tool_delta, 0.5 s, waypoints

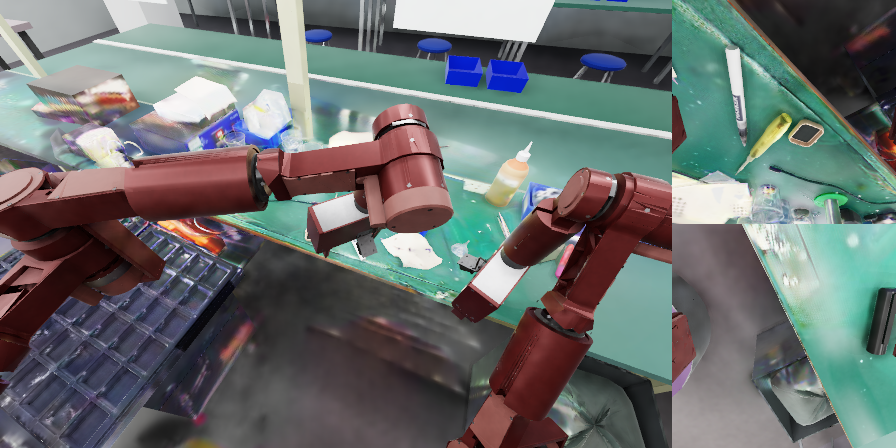R 258 477 231, 6 99 13, 73 -14 67, 92. L 21 419 313, -13 95 28, -91 0 -41, 92. Base. Camera 544, -1 76 65, 100 1 0

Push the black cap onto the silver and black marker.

R500499500500500500500 L500500500500500500500 B517481500
